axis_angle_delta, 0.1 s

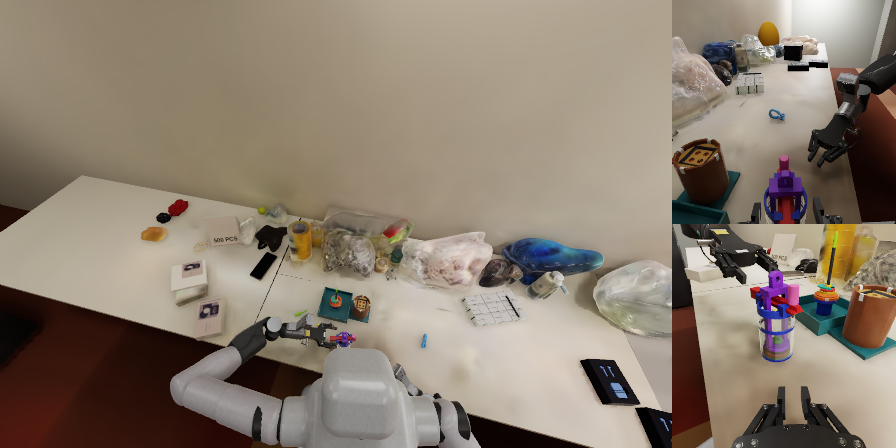R 229 -106 50, 64 73 -26, 75 -66 0, 16. L 302 60 138, 0 -94 -35, -100 -1 1, 58. Camera -42 72 1269, 65 -1 -76, 0 -100 2

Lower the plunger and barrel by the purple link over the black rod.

right position: 0.0 0.0 0.0; gripper: 1.5
left position: 0.1 -1.7 -0.6; rotation: -0.45 0.54 0.71 0.1; gripper: 5.9
